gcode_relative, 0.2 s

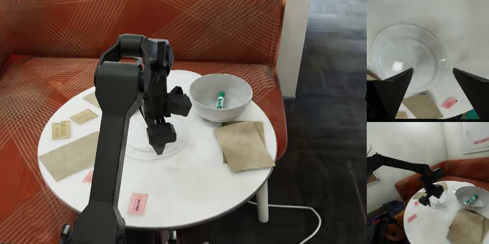R 453 -40 37, -1 1 -100, -96 -29 1, 86. Camera -437 -162 790, 79 5 -62, 6 -100 0

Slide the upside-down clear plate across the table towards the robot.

G91 G1 X-0.5 Y0.6 Z-10.0 A0.0 B0.0 C0.0 S85.8
